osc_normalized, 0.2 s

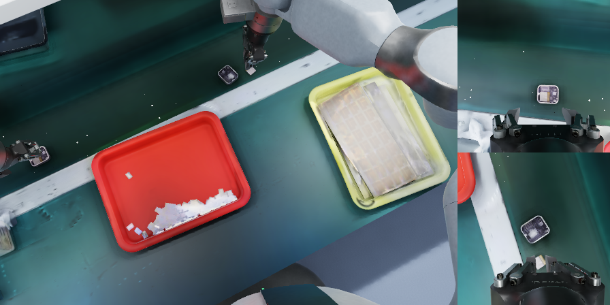R 626 -31 40, 0 13 -99, 100 5 1, 16. L 425 486 80, 20 10 -97, 44 -90 0, 69. Camera 147 70 938, 28 -3 -96, -12 -99 0

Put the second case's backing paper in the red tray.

[-0.007, 0.031, 0.005, 0.045, -0.005, -0.210, 0.72, 0.000, 0.000, 0.000, 0.000, 0.000, 0.000, -0.35]
